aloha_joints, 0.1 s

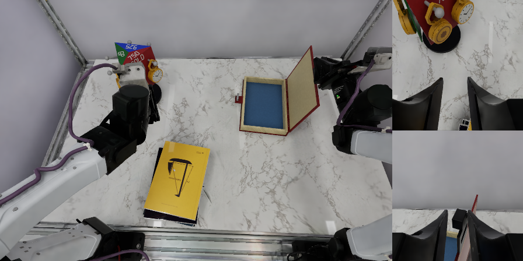R joints -4 98 42 70 -13 13, 486 -289 246, 95 17 25, 22 -96 -16, 26. L joints -28 72 47 -3 -32 -15, 365 212 194, 91 13 -40, 14 -99 0, 32. Camera -3 24 704, 48 7 -87, 5 -100 -5
[-0.481, 1.254, 0.817, -0.049, -0.564, -0.263, 0.37, -0.077, 1.717, 0.741, 1.230, -0.235, 0.224, 0.30]

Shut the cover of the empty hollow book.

[-0.481, 1.254, 0.816, -0.049, -0.564, -0.263, 0.37, -0.066, 1.700, 0.753, 1.177, -0.213, 0.181, 0.29]
